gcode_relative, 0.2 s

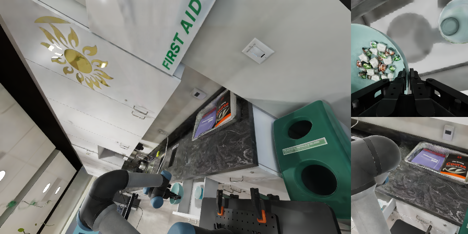R 205 614 227, 7 20 -98, -34 -92 -21, 5. Camera 59 -550 767, 57 79 -22, 24 -42 -88

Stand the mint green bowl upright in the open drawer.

G91 G1 X-0.1 Y-0.3 Z-12.0 A0.0 B0.0 C0.0 S0.0
